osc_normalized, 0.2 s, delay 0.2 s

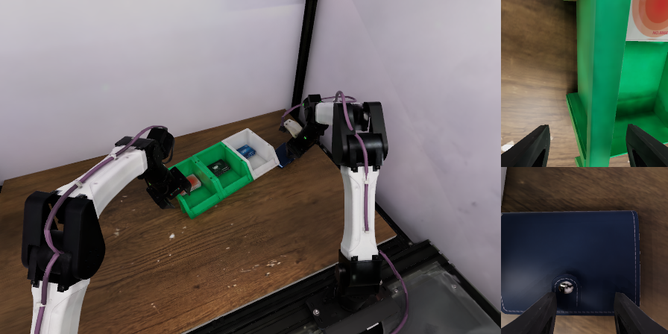R 489 -427 35, 38 16 -91, 42 -91 1, 40. L 416 0 65, 8 -26 -96, 28 -92 27, 51. Camera -117 0 707, 64 -27 -72, -39 -92 0

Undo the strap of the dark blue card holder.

[0.000, 0.000, 0.000, 0.000, 0.000, 0.000, 0.09, -0.002, -0.002, -0.002, 0.000, 0.000, 0.000, -0.14]
